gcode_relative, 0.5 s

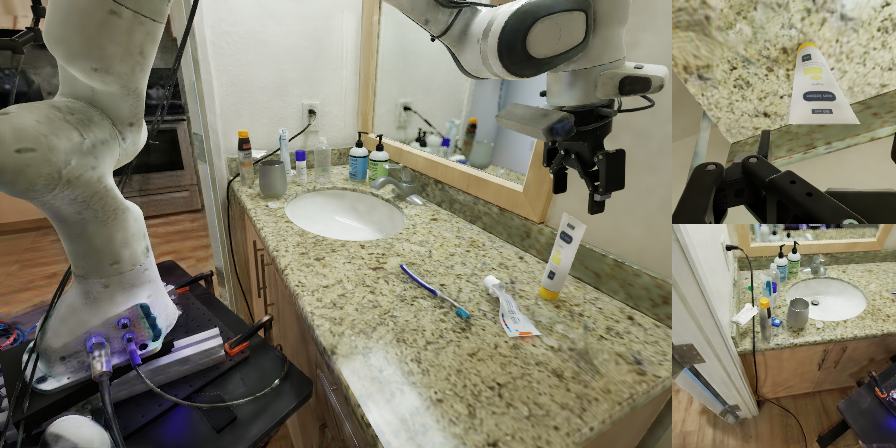R 556 -525 192, 19 -20 -96, 72 70 0, 87. Camera -96 -579 392, 66 61 -43, 68 -73 2

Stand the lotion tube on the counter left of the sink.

G91 G1 X-0.4 Y0.6 Z-33.5 A0.0 B0.0 C0.0 S87.2
